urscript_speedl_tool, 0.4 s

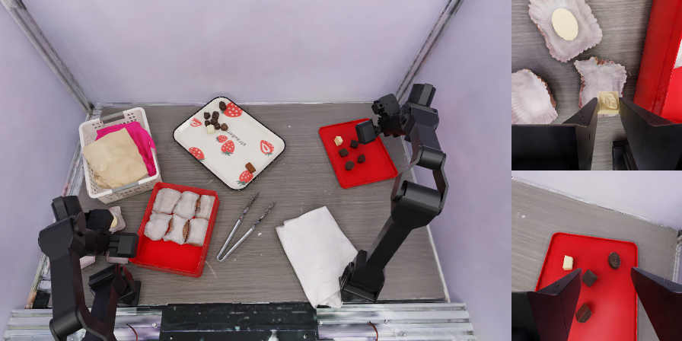R 367 788 593, -20 78 59, 93 -4 38, 50. L -398 853 225, 1 98 18, 100 -1 -4, 18. Camera 920, 0 88 48, 100 0 0

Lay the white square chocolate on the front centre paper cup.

speedl(in_tool([0.000, 0.000, 0.000, 0.00, 0.00, 0.00]), a=5) # right
rq_move(107) # right
speedl(in_tool([0.001, -0.008, 0.068, 0.00, 0.17, -0.01]), a=5) # left
rq_move(220) # left
